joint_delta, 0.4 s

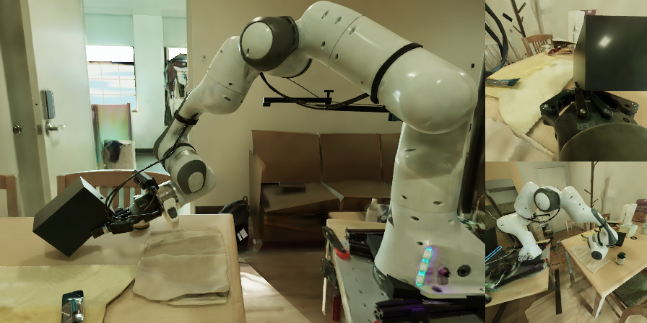R joints -25 58 5 -93 104 122 30, 737 -80 70, 72 62 -30, 65 -76 0, 3. Camera 249 616 434, 15 -96 -22, -99 -16 2

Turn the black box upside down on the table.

R501495500492500504499498
